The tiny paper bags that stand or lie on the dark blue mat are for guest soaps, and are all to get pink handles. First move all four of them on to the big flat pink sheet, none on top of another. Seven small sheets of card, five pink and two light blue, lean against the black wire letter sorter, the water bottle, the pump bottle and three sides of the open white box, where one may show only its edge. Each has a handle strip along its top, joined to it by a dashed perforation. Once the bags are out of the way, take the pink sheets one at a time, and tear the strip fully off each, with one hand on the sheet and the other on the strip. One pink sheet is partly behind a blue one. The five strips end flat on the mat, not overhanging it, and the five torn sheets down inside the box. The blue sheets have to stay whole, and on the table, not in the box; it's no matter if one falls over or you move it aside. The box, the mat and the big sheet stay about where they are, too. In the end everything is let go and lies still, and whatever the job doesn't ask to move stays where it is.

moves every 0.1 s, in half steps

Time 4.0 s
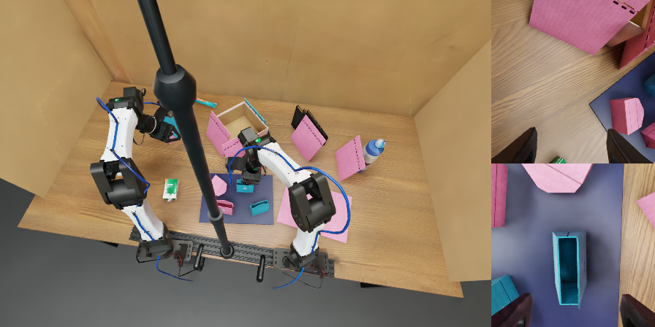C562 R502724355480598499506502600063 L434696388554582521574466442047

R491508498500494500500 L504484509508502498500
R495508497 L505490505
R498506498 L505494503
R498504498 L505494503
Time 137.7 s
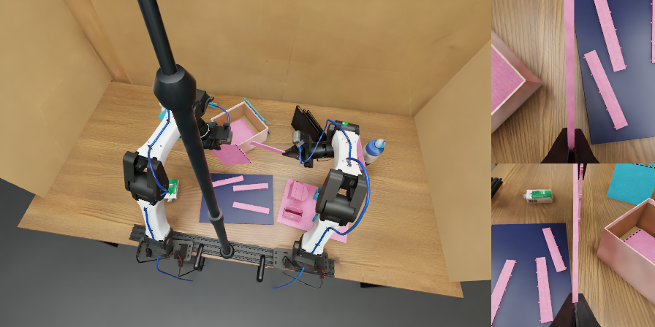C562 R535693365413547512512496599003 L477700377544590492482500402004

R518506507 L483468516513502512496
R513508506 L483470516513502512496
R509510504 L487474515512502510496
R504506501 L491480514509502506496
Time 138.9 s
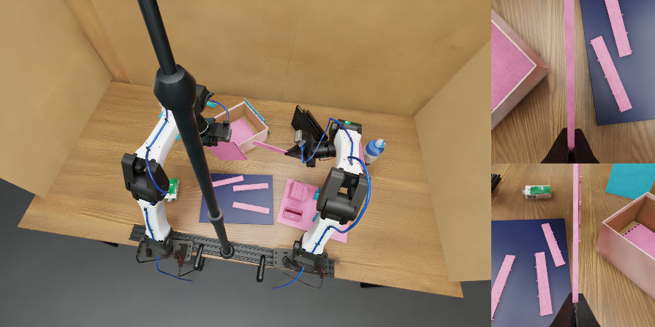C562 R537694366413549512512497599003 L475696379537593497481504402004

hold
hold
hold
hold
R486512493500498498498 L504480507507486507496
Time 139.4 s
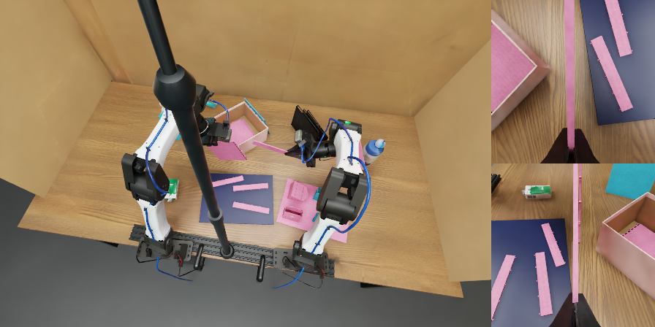C562 R537694366413549512512497599003 L475695379537593497481505402004

R473526485499494496498 L507460513515474513496
R460538475495492495498 L513446514522464518496
R451536467493490493498 L518438511524458520496
R448530463494490491498 L521436514531456520496
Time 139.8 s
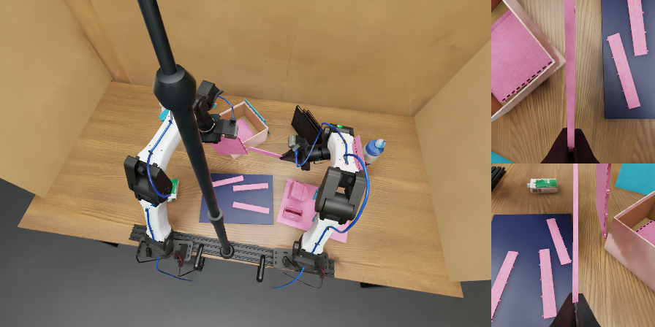C562 R533701364414550508508498600003 L479690381527596509492512401004

R450528463494492489498 L522436518536454519496
R452530463492492489498 L523448522541454520496
R454534462492494489498 L522454528543454520496
R456536462492494489498 L523460532544454518496
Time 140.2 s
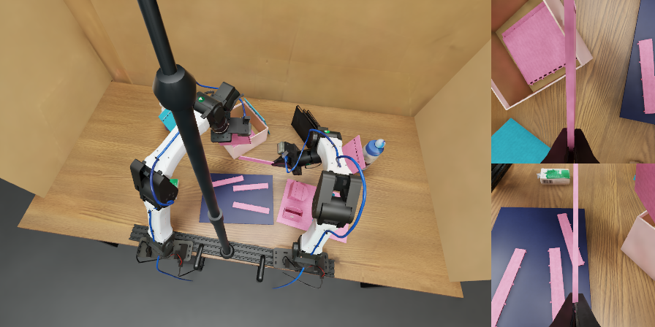C562 R525706360416555503503499600003 L486684383514594530505530405004

R456534462492494491498 L524470540544454518496
R454534462494496491498 L525486544543454520496
R454534462496496493498 L527500546543454520496
R455532460495496493498 L528504548544454518496
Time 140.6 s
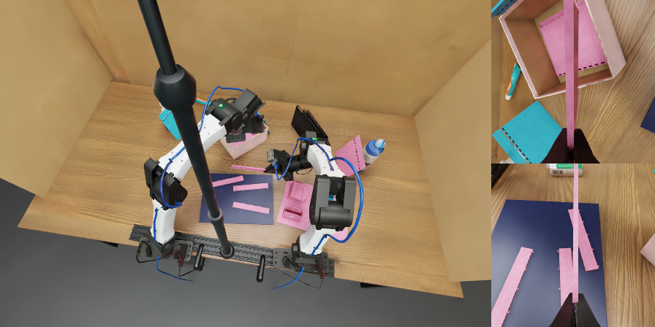C562 R518713356418558499498499600003 L493684387498587549515548414004

R456532462493496493498 L526500548546454517496
R456534464494496491498 L524498548548454515496
R454534464494496491498 L524500548550454515496
R454534464492496489498 L517506546552458514496
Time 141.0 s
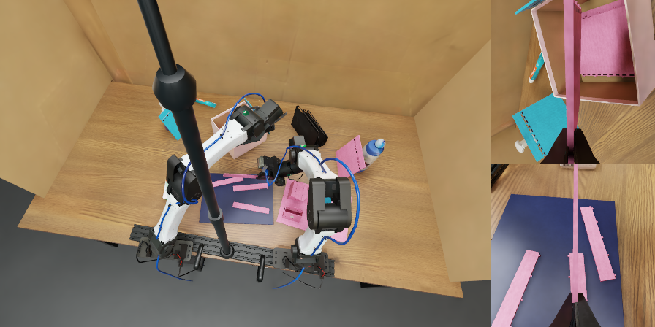C562 R511719352421561495494500600003 L500688393480575563524566429004

R457534466492496489498 L512512542554460514496
R457536468489494488498 L499516545545466510496
R457538468489492486498 L489520547535472503496
R457542470487490484498 L476526552517482495496
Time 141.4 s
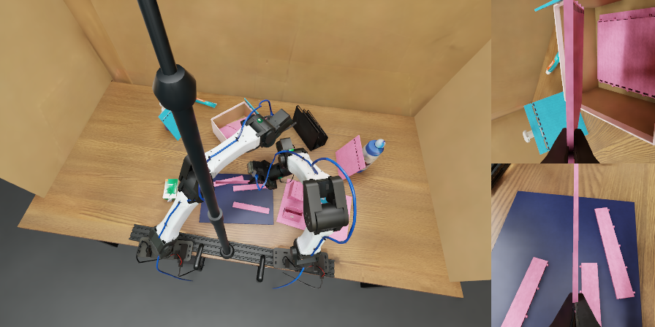C562 R504723349425565489488503599003 L504693399469562572529578445004

R458552472484490481498 L465536552500488492496
R459556478484488479498 L447558553486490493496
R458550486486488478498 L449576553478494492496
R462546493488486478498 L462586544474500491496
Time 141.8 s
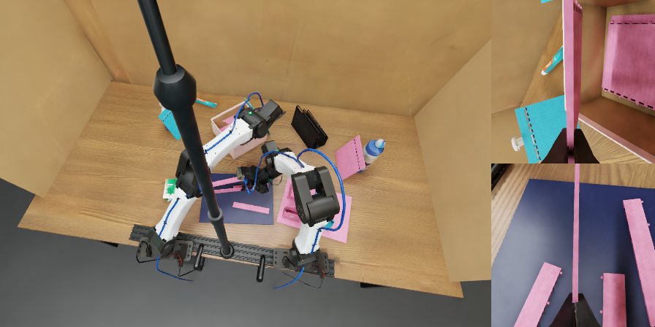C562 R497732345433570477481514597003 L497698409470567568537574444004

R468542492488486478498 L474588534474502491496
R478534492490490482498 L484574522478504494496
R487534494494494489498 L489564516482502493496
R491534498496498493498 L491554514485502495496
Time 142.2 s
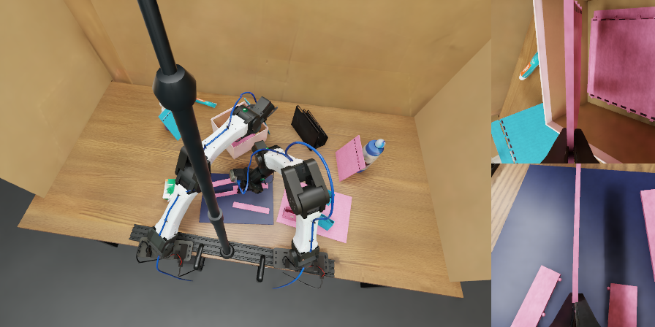C562 R494738344440573469477521595003 L494707413473574561539566436004

R493534497497498495498 L489550514487500494496
R491530496 L489542514491500494496
R491524498 L489530516495498493496
R491520496 L490522512495498495496
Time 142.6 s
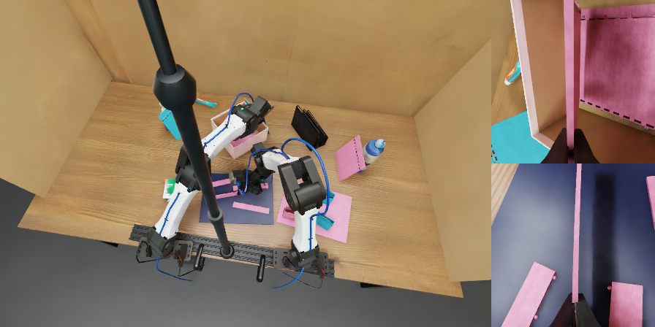C562 R494742345441574468476522595003 L493713415476578557541562433004

R493520493 L489526508
R494522491 L490526510
R496524489 L490522512
R497522486 L488522511
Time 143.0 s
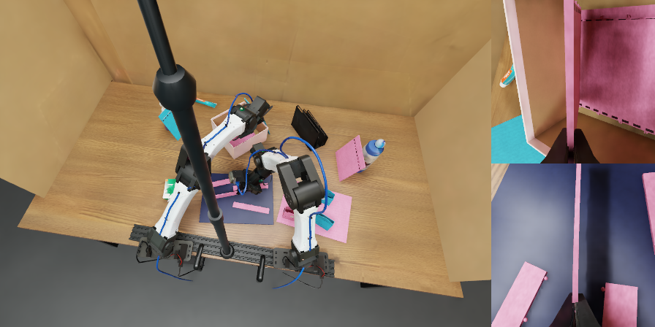C562 R493743346440574469476521595003 L493714416477579557541561432004

R497518484495498495498 L487522507
R498514482495498495498 L486522503
R497512484 L488522500
R498508488 L488522500
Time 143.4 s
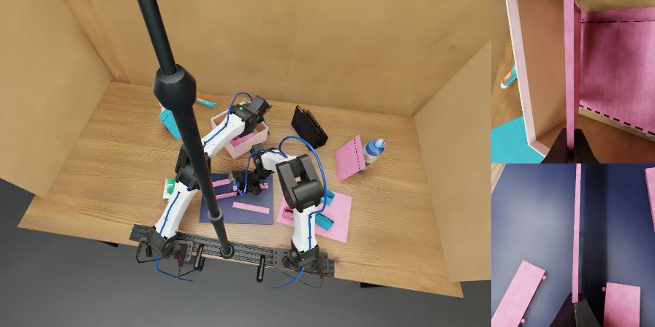C562 R493745345441574468476521595003 L493714417477579557542561433004

R496508489 L488522500
R498508488 L488522500
R500506490498500498528 L488522500494498501532
R502506491498502498528 L492514500496498501532
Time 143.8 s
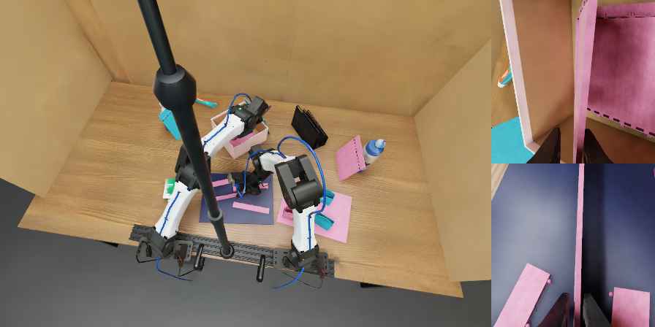C562 R493745344442575467476523594021 L491716417476579556542560432025

R501504496500500500517 L496508499498500500520
hold
hold
L502492500
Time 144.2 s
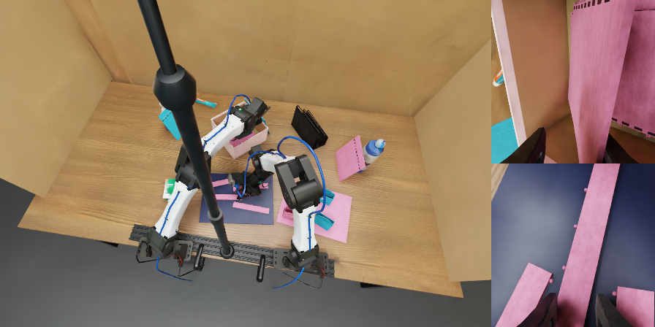C562 R493745344442574467476523594029 L491718417476580555542560432035

L502492502
L502492502
L502492502
L502492502
L502492502
L502492502
L502492502
L502492500
L502492502
L502492502
L502492502
L502494502
L502494502
L502494500
L502494500
L502494502
L502494500
L502494502
L500494500
L502494502
L500494500
L500494500
L500494500
R498472509509500502500 L508470488507498503500
R495446517518500507500 L516444477512498508500
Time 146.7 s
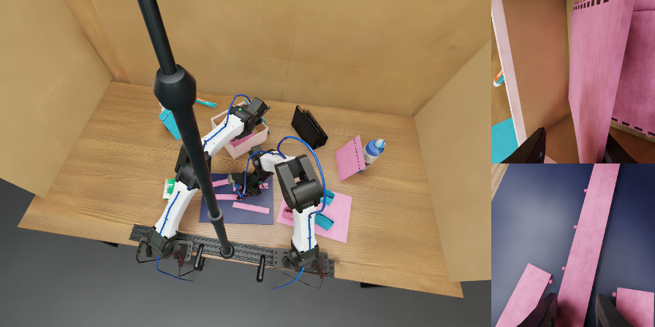C562 R493745344442575467476522594029 L491718416475580555541560431035

R511426522518510507500 L518422468518498511500
R528412527516522509500 L524404465524498509500
R549418523508530509500 L515420473518502500500
R563428518502536508500 L501446484509506492500
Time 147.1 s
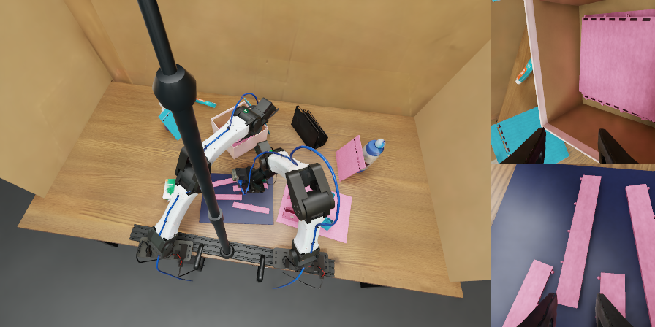C562 R497735347438575479484514598029 L496705412476574563539566436035

R567436511498536509500 L491474487498512488500
R570440504496536509500 L488502482486518489500
R572444502496536511505 L484516483482520489500
R574446502498534511505 L484520481479522488500
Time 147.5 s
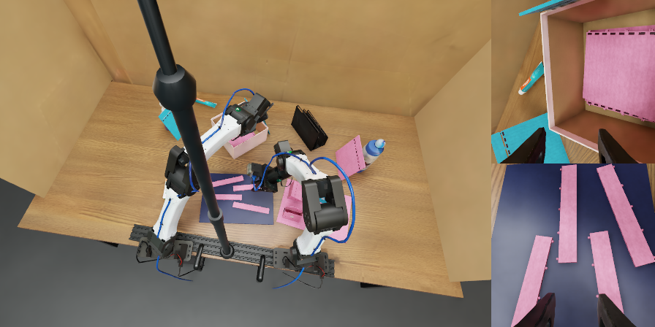C562 R510729347434574490503516599033 L496700410488576563540562433035

R573450500498534511500 L485518476479522486500
R573454500500534512500 L487516474481524485500
R575456499502534512500 L487516474480524483500
R575458497502534512500 L486520472480524483500
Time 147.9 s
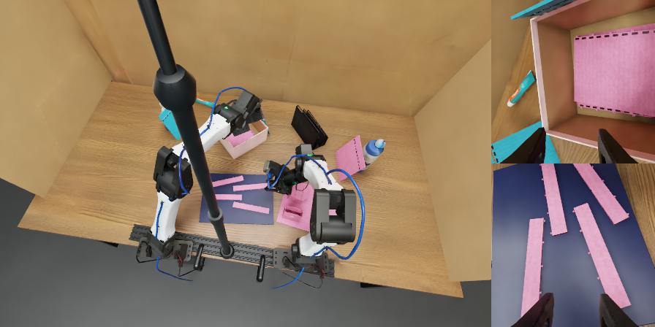C562 R523724347431573502523519595034 L493698408502580559538554425035

R573458500504532511500 L484522471480526483500
R573460500504530509500 L486524468480526483500
R575460499506530509505 L485524466480526483505
R575460499508532509505 L487522466482526481505
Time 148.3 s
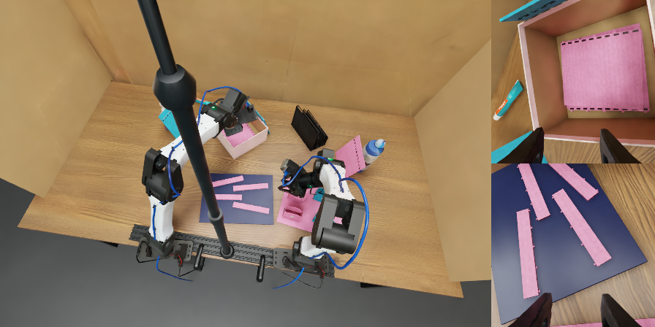C562 R537721347431571514541522588037 L490698406516583554535546419039

R576458501510532508500 L487522466482526481500
R576458501510532508500 L485522466482528481500
R576458501509532506500 L487524466482528479500
R578454505511532506500 L487524464484528479500
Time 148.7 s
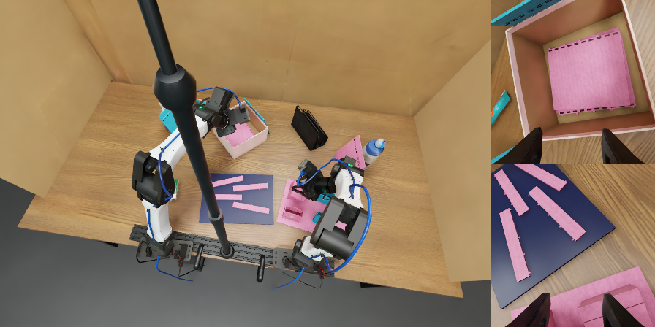C562 R550719345433569527557525578038 L486698403530583547531538413040

R581448508513534504500 L488524462484528479500
R584444512515534501500 L490522459484528479500
R584444510515534501505 L490520461484528479500
R583444508513534502505 L490520461485528476500
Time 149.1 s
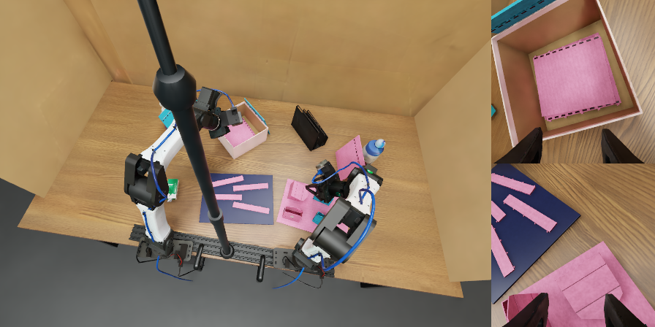C562 R563715345439568540572526565042 L483698400544581539525531408040

R585444506513534502500 L492522459485528476500
R585444506513534502500 L492522459485528476500
R586446503511534502500 L492518459485530474505
R584450504509534504500 L491518457485530474505
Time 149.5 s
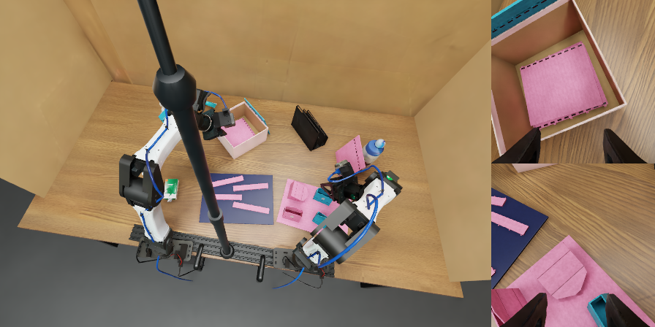C562 R577710344448567553583524551043 L480698398556577530518525405043

R586452501507534507500 L491518455485528474500
R586454499507534507500 L493518453485528474500
R588454501507536507500 L492516451486528472500
R587454499507536507500 L491516453486528472500
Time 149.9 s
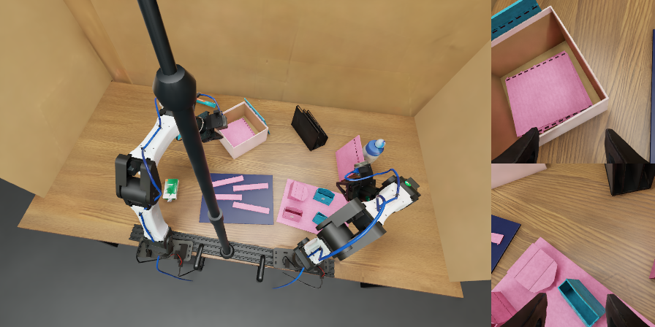C562 R590706343457566562590525536043 L477699394567571520510519402044

R588454501507536507500 L490516451486528472500
R590456501507536507500 L493516453488528470500
R589460507508536509500 L493520454486528470500
R594464510508538509500 L491522455486526470500
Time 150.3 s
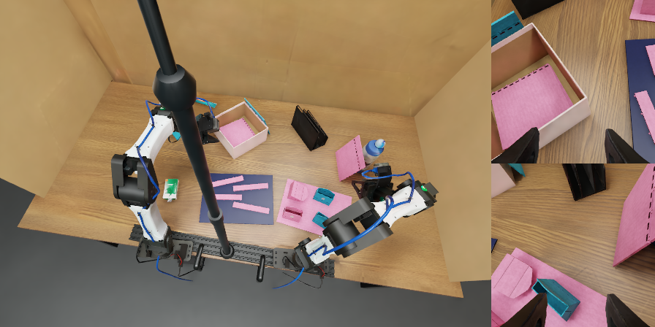C562 R604703343467565569594527519043 L474697389577563510501516401044

R591470519508538511500 L492526459486526468500
R586476524509538513500 L493532463486524468500
R559476519507528513500 L497534474487518474500
R543484524507524513500 L497528476489516476500
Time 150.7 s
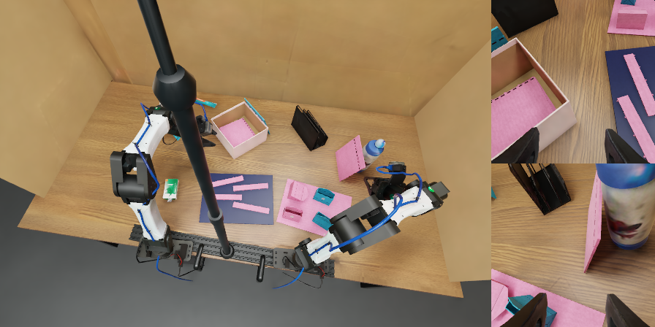C562 R615703347477563574595530504043 L472698386584555501493513401044

R539488533508520509500 L497526472487516474500
R533494532506518509500 L495526476487514476500
R512502530502512512500 L495524485491512477500
R501504526502508510500 L498518490494508479500
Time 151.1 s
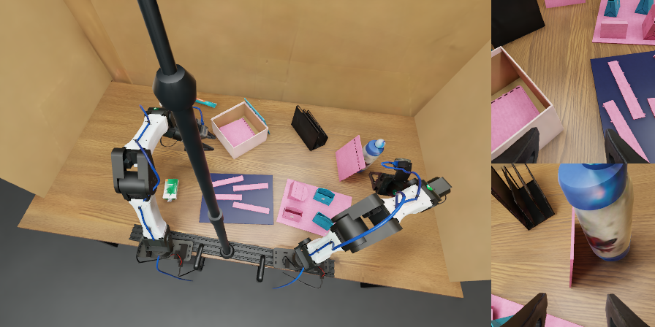C562 R620704351482561577595530498043 L471700382587548494487511401044

R496508521502504508500 L499514494494506481500
R497510515500504508500 L499514494493506483500
R498510513499502506500 L499516494491504485500
R498510513 L498516498493504485500
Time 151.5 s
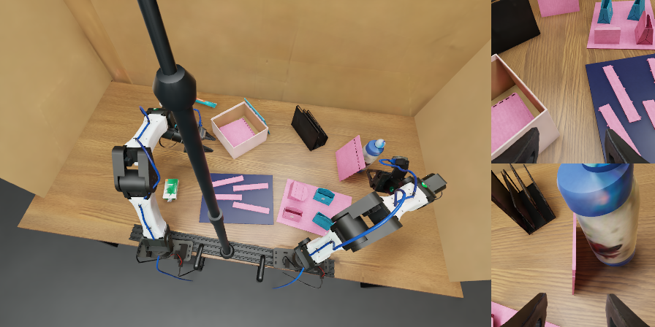C562 R620705354482561577595532497043 L470700381589544491484511402044

R498510513 L496514499493502485500
R498508513 L496514501493502485500
R502506508 L498514502493502487500
R503502504 L500514502492500489500
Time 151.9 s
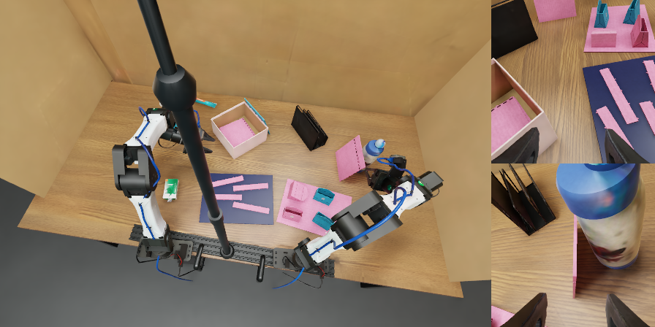C562 R619707356481561577595533497043 L470700380590542489483512402044

L501512504492500491500
L499512504490498492500
L499514504490498492500
L499512504493498493500
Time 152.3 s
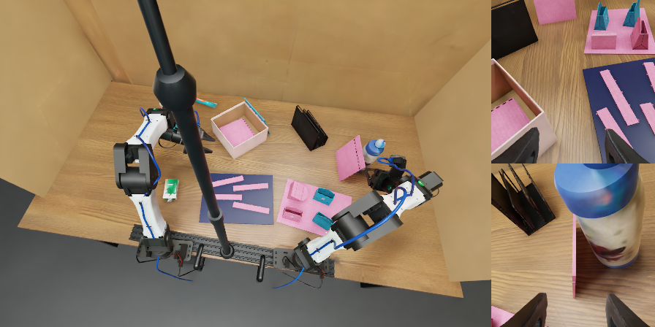C562 R619707356481561577594533497043 L470701380591539489483511402044

L500506500495498495500
hold
R502496502
R502496502 L500504498
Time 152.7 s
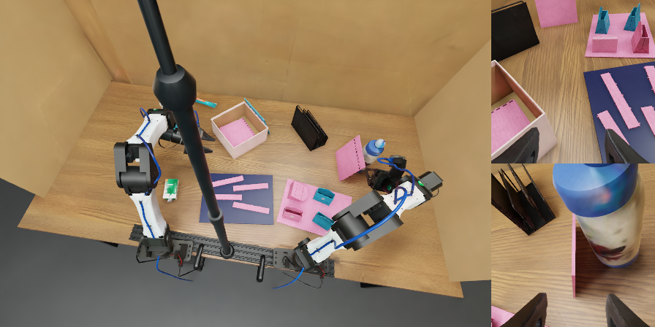C562 R619707356481561577594534496043 L470701381592537489484510402044

R502496500 L500506498
R502496500 L500506498
R502496502 L500506498
R502496502 L499506496
R502496502 L499506496
R502496502 L499506496
R502496500
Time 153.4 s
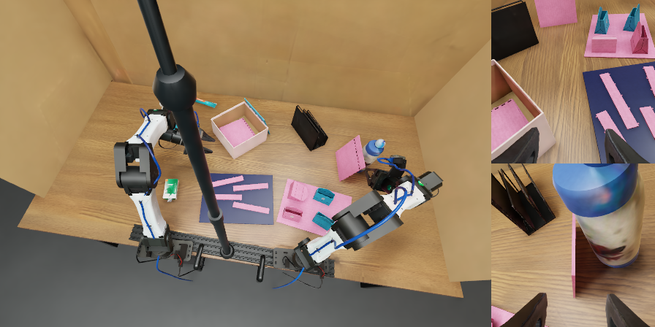C562 R619707356481561577594534496043 L470702380592537488484510402044

R502496502
R502496502
R502496500
R502496500
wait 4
R493512516
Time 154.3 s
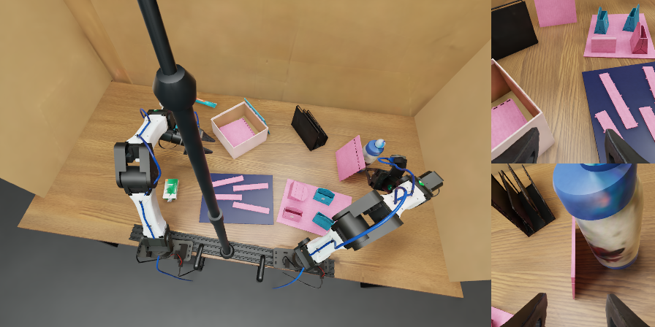C562 R620707357482561577594533497043 L470702380592537488484509402044

R487522529
R485526525
R476542521494502509491
R481546518492502510491
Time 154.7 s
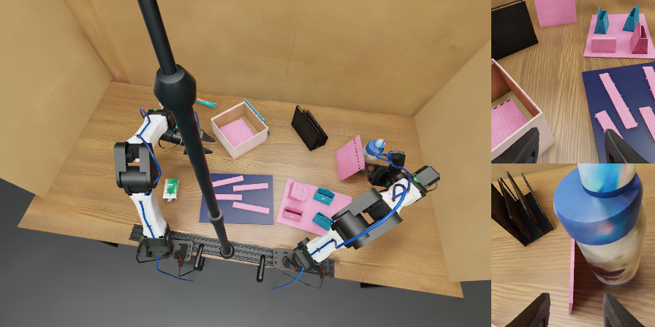C562 R620707362483559579595530499037 L470702380592537488484509402044

R481548518491502508500
R482544514491502508500
R483540507491504506489
R485538507491504506489
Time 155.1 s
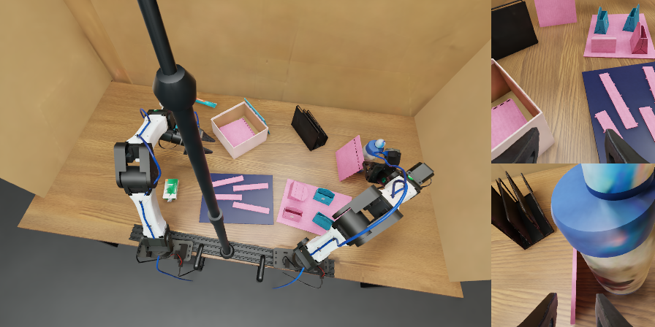C562 R619710365482558579595531499026 L470702380592537488484509402044

R485538507491502506495
R485540507491502506500
R487540507491502504500
R486536503491502504500
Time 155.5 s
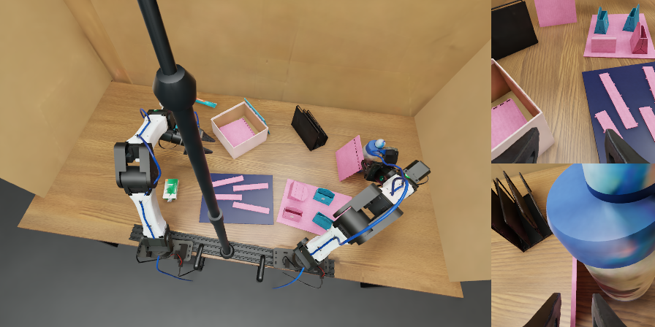C562 R618712368481559579595532499024 L470702380592537488484509402044

R487532496491502504500
R489530494493502504500
R489528494493502504500
R488528492493502504500
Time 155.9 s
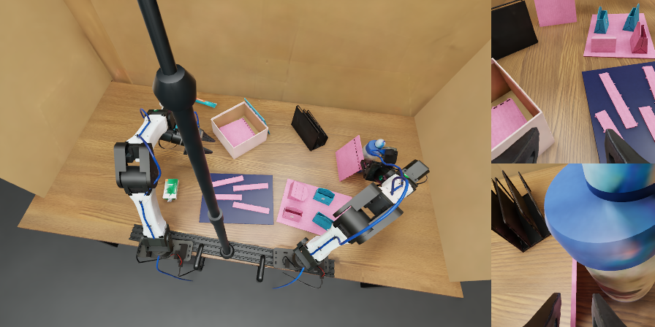C562 R618713368481559579595533498024 L470702380592537488484509402044

R488526492493502504500
R493520495494502501500
R498510498
R498506498
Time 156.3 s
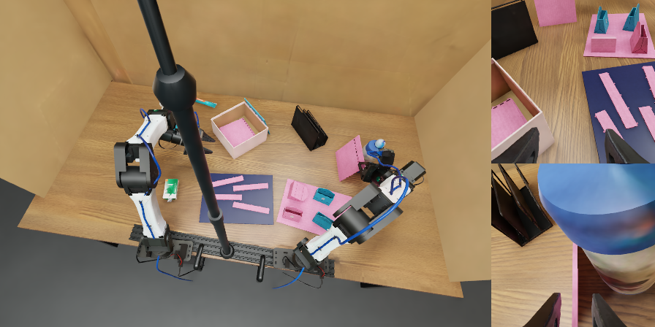C562 R617715367481561577594533496024 L470702380592537488484509402044

hold
hold
hold
hold
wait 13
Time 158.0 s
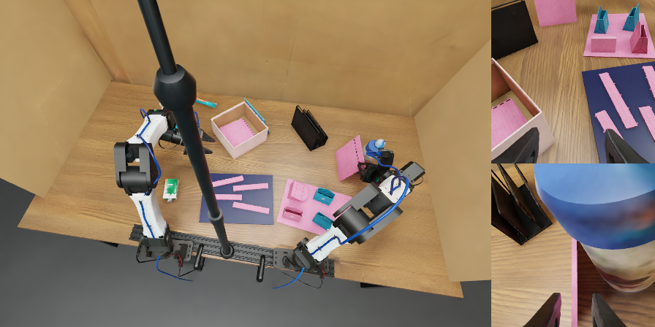C562 R617716367482561577594533496024 L470702380592537488484509402044

R500496500500500500476
R500496500500500500476
R500496500500500500494
R500494500
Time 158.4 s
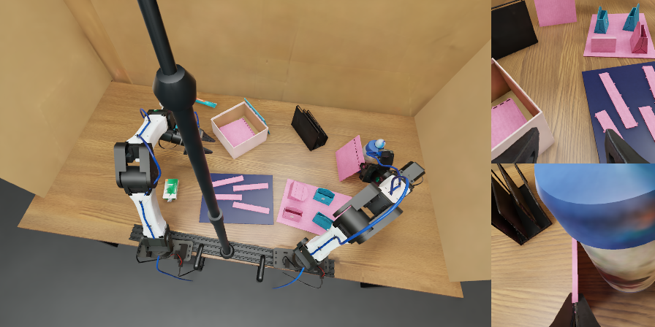C562 R617716367482561577594534496002 L470702380592537488484509402044

R498482502504498497500
R495470503505498493500
R480450512508492488498
R465434519511488486498
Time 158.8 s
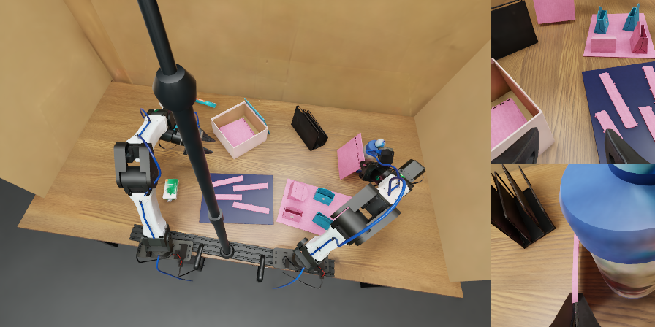C562 R615712368482560578595530499003 L470702380592537488484509402044

R454434515509482484498
R451436508505478485498
R451444487498470482498
R453442477496462478498
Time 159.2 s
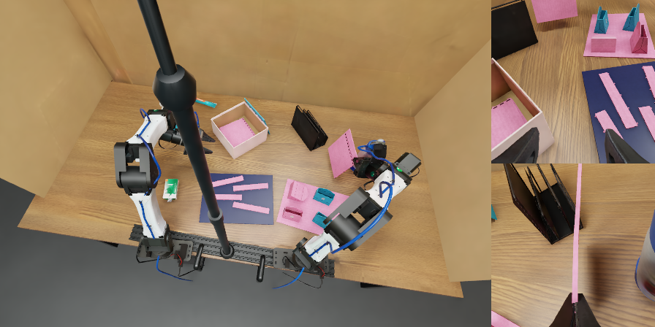C562 R604705367474563573595530508003 L470702380592537488484509402044

R452440475503454473498
R449444478513450471498
R440452485522446475498
R431458491529446480498
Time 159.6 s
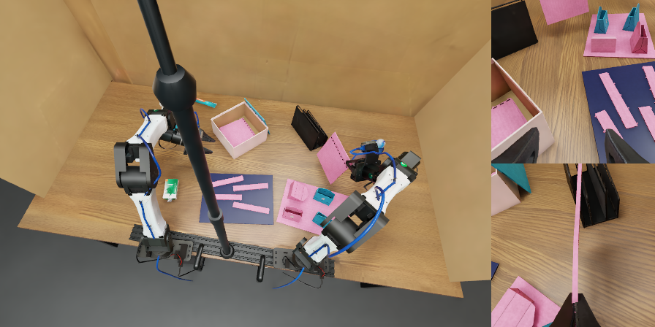C562 R594700361461565565592525529003 L470702380592537488484509402044

R427462502536446485498
R420464506538448488498
R414474509536450495498
R411482512535452501498
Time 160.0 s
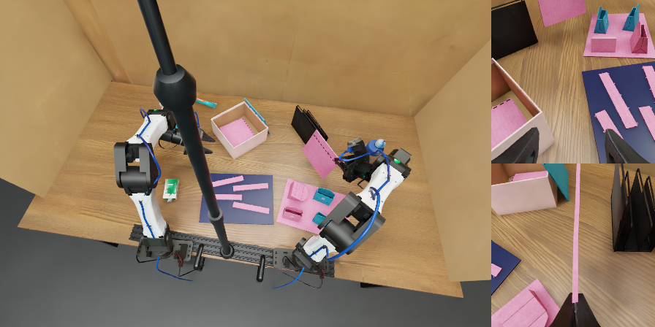C562 R581696362448558563582514555003 L470702380592537488484509402044

R411488515531456504498
R412492517530458506498
R412494517526460509498
R414496519524462509498
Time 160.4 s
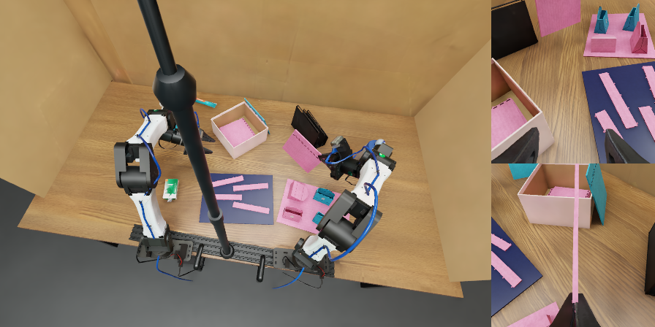C562 R566695365433549556567508574003 L470702380592537488484509402044

R416500521520462510498
R418506520518462511498
R422510517516462511498 L510504500
R422508517516464511498 L520508498
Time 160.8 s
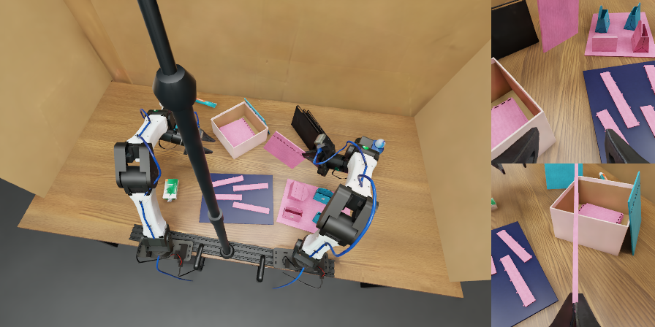C562 R552696367421543544550503587003 L470703381592538489484510402044

R422504515516462511498 L529510494
R421502514516462511498 L537506491
R429500514518464511498 L540498488
R440498514518470509498 L538490486
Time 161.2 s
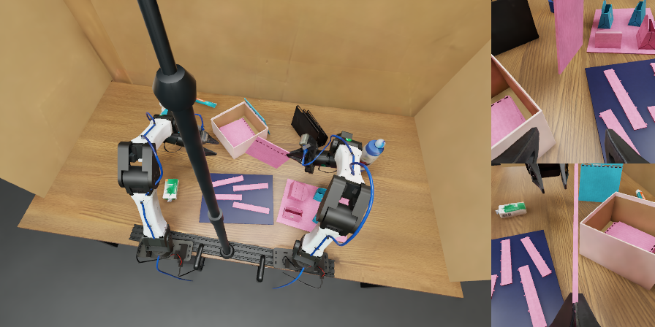C562 R538698367412537528531501595003 L474708381592538489485509401044

R452496514518474509498 L530484488
R472494514514484507498 L522480489
R476494515511488506498 L520480490
R478494514509490506498 L520482490
